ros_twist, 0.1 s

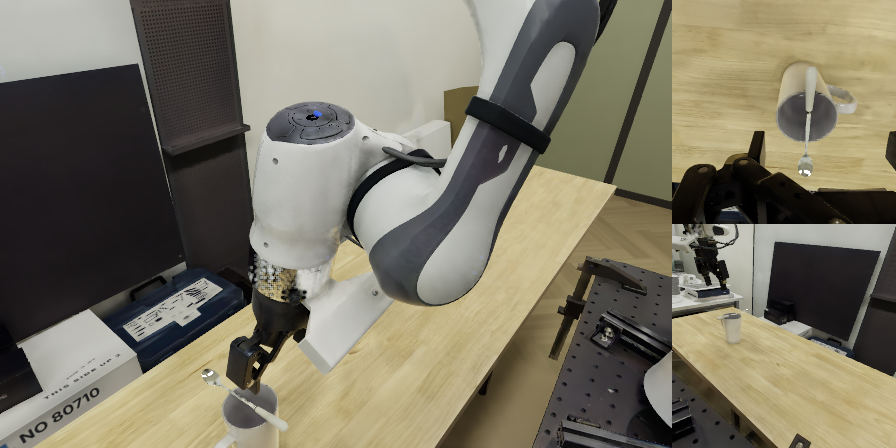R 463 273 258, 20 -1 -98, 0 100 -1, 84. Camera 174 546 707, 50 -69 -52, -81 -58 0

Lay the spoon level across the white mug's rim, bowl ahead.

twist: {linear: {x: 0.000, y: 0.000, z: 0.000}, angular: {x: 0.00, y: 0.00, z: 0.00}}
gripper: {position: 0.084}
